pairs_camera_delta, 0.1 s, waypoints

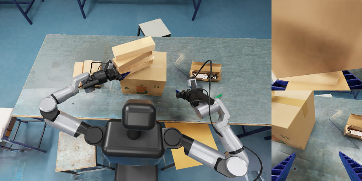R 324 -12 992, -17 -41 90, 98 -19 10, 103. L -63 -155 1016, 88 -39 26, 47 78 -42, 74. Camera 1143, -1 -46 -89

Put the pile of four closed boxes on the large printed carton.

L: position x=+9 y=-12 z=+4 rotation rx=+0.6 ry=-1.4 rz=-1.4 grip=-40
